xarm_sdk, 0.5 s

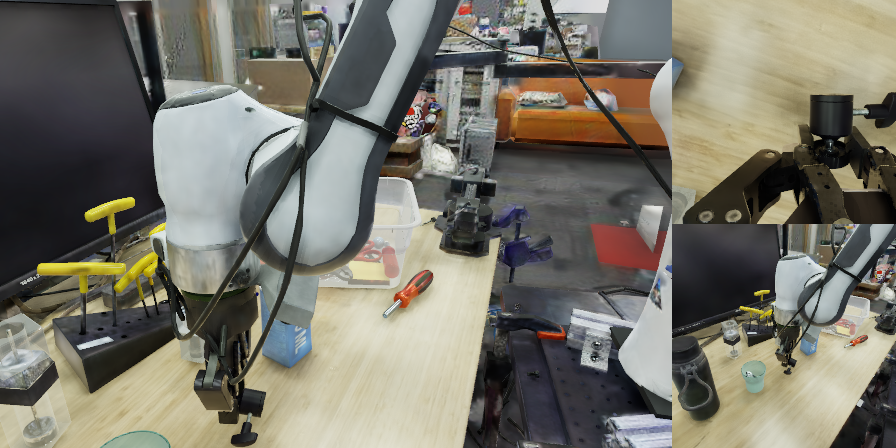R 524 167 48, -1 -1 -100, -17 99 -1, 30. Camera 321 554 447, 19 -90 -39, -98 -21 0
arm.set_servo_cartesian([524.2, 167.0, 47.5, -179.4, -0.7, -170.5])
arm.set_gripper_position(285)

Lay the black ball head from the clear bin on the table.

arm.set_servo_cartesian([524.8, 167.9, 27.8, -179.6, -0.6, -170.5])
arm.set_gripper_position(7)
